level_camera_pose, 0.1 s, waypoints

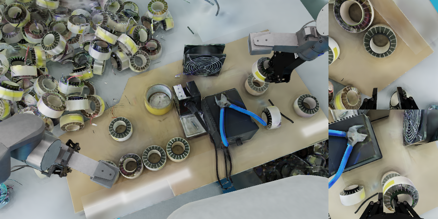R 289 704 383, -25 97 5, 2 -5 100, 17. L -242 748 152, -5 100 6, -37 3 -93, 37. Camera 832, 0 93 37, 100 0 0
R572676346475597505502495600017 L440687288495600506463503407037

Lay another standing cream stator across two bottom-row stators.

R563673341471596506492491599000 L433685287495600507447503415037
